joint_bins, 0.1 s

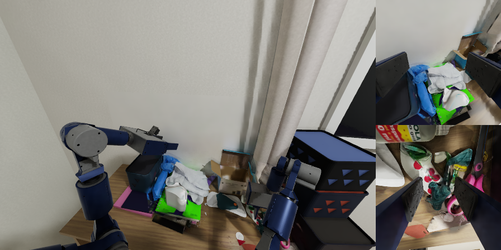R joints -67 119 115 -120 -44 119 -27, 449 -327 31, 4 -5 -100, -28 -96 4, 45. L joints -127 -126 121 -125 11 114 6, 564 84 333, 68 -53 -50, -61 -79 -1, 85. Torso joints 444. Base. Camera 106 0 621, 91 0 -41, 0 -100 1

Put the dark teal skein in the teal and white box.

127 128 128 128 129 127 129 131 128 128 128 128 128 128 128 255 128 128 128 128
